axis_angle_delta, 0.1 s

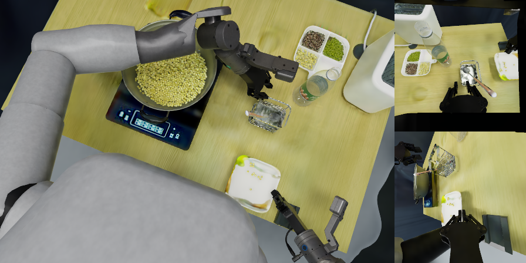R 168 -243 57, 55 60 -58, -5 -68 -74, 3. L 420 -104 144, -1 -65 -76, -100 1 0, 27. Camera 133 -8 887, 14 6 -99, 37 -93 0

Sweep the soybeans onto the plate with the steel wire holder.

right position: 3.1 0.8 0.0; rotation: 0.02 -1.00 0.02 1.4; gripper: 0.0
left position: 0.0 0.0 0.0; rotation: 0.94 -0.33 -0.01 0.1; gripper: 2.8
